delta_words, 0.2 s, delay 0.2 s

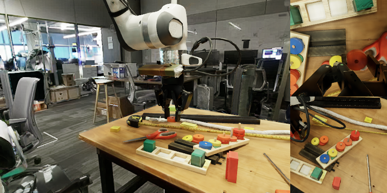R 86 202 585, -2 100 -5, -72 3 70, 35. Camera 298, -1 22 98, 100 3 0

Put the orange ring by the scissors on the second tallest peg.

R right 66 near 10 cw 4 tipleft 1 close 35
